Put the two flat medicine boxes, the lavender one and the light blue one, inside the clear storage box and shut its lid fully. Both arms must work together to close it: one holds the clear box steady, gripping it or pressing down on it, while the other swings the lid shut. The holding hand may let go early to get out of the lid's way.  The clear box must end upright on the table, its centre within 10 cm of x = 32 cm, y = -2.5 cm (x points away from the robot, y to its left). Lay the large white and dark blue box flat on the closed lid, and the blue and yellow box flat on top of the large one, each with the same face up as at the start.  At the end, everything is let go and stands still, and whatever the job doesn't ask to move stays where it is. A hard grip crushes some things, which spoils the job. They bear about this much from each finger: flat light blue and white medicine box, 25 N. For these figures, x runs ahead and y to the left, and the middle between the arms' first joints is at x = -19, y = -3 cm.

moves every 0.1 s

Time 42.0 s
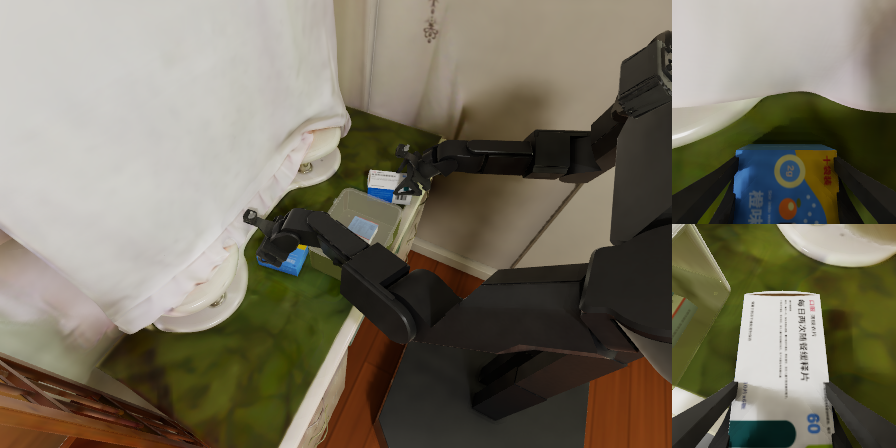C554 R542693423434574511516499599063e651648416 L454698372447583518532499595071e526644304

R500502495499499500460 L501502500500500500460
R500502495500498500460 L501502499500500499460
R501502495500499499460 L502502500
R501502496
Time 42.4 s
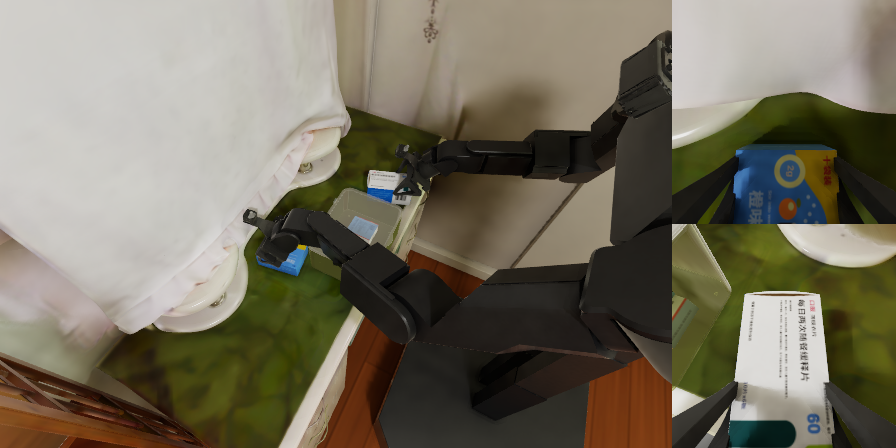C554 R541693422434574511516499599062e651648416 L454698372447583518532499595071e526644304

R501502496
R501502497 L500501499
R501502497 L501501499
R501502497
R501502497
R501502497
R501502497
R500488498 L500489498500498500490
R500475498 L499477497500496500490
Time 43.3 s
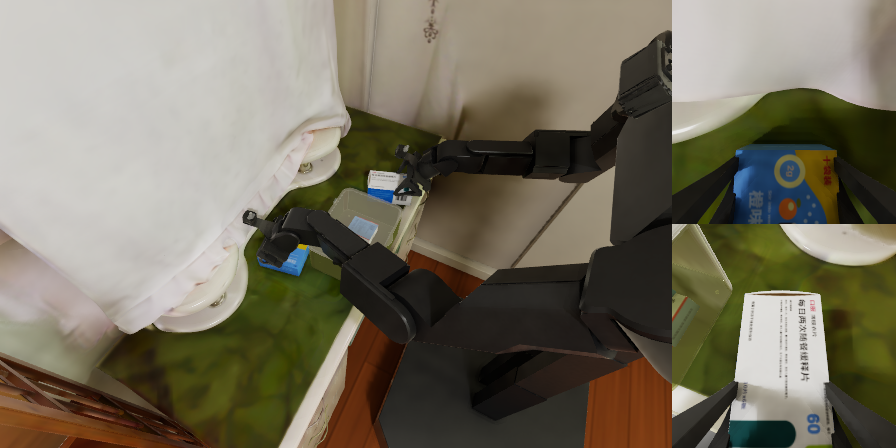C554 R542692421436576511515499599062e650648417 L455697371449584516529499596071e526644304

R496451498500495501490 L494472490501488503490
R492430500500491503490 L491475482501481504490
R482420501503484506490 L495485471501481502490
R477422499505480507490 L496489463502482502490
